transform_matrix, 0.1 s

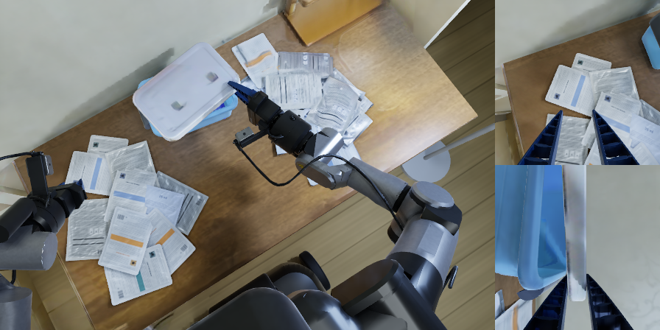R 540 -269 169, 95 31 -10, 9 3 100, 22. L 532 201 159, 54 -20 -82, -34 -94 0, 39. Camera 191 -97 1009, 18 -11 -98, -53 -85 0
right matrix: -0.309 0.092 0.947 0.540 0.951 0.032 0.307 -0.269 -0.002 0.995 -0.097 0.169; gripper: 0.022
left matrix: 0.768 -0.343 0.541 0.532 -0.280 -0.939 -0.197 0.201 0.576 0.000 -0.817 0.159; gripper: 0.039

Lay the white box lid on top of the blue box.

right matrix: -0.310 0.092 0.946 0.541 0.951 0.029 0.309 -0.268 0.001 0.995 -0.097 0.167; gripper: 0.000
left matrix: 0.767 -0.343 0.542 0.532 -0.281 -0.939 -0.197 0.201 0.576 -0.002 -0.817 0.159; gripper: 0.040
